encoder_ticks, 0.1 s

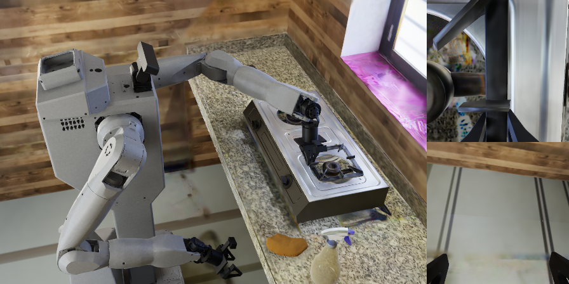R joints 38 -10 -5 116 -2 -28 -1, 363 -313 -236, 78 -9 -62, 1 -99 16, 89. L joints 94 5 -93 -61 34 51 66, 668 -209 163, 0 -31 -95, -100 1 0, 18. Torso joints -415. Base. Camera -6 -1420 1361, 19 75 -64, 97 -24 0
2479,1938,1992,3365,2027,1735,2035,89,3120,2111,989,1350,2432,2628,2800,18,-415,0,0,2048

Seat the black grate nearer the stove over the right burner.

2479,1938,1992,3365,2027,1735,2035,89,3119,2112,990,1345,2432,2628,2794,0,-415,0,0,2048
